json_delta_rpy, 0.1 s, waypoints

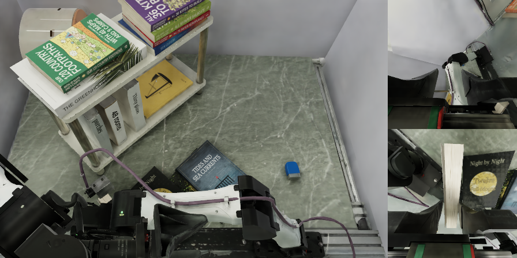R 15 149 119, 28 25 -93, 66 -75 0, 38. L -82 -16 471, 5 -99 -16, -58 10 -81, 61. Camera -180 6 957, 52 -4 -86, -1 -100 4

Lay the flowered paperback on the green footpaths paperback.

{"right": {"position": {"x": 5.3, "y": -0.2, "z": -8.3}, "rotation": {"roll": -0.6, "pitch": 0.2, "yaw": -0.9}, "grip": 0.05}, "left": {"position": {"x": -0.3, "y": -0.4, "z": 0.4}, "rotation": {"roll": -0.3, "pitch": 0.1, "yaw": 0.0}, "grip": 0.71}}
